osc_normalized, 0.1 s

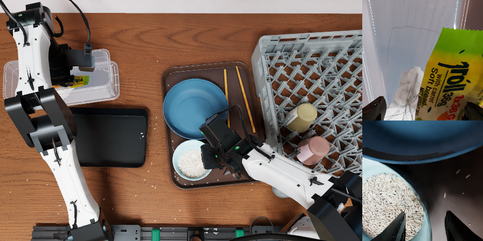R 228 -46 46, 20 22 -95, 20 -96 -19, 33. L 460 383 96, -1 0 -100, -98 -17 2, 61. Camera 26 39 914, 34 0 -94, 0 -100 0

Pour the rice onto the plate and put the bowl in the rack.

[0.003, 0.000, 0.002, 0.000, 0.000, 0.000, 0.30, -0.052, -0.025, 0.086, -0.024, -0.039, 0.045, -0.35]
